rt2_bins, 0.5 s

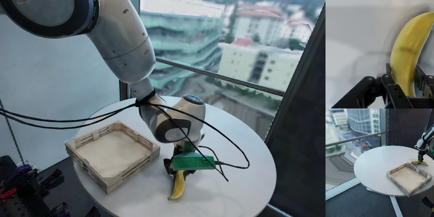R 575 -266 19, 1 0 -100, -69 72 0, 33. Camera 112 -476 587, 72 50 -47, 61 -79 9

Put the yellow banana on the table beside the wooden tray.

0 128 128 129 128 128 128 54
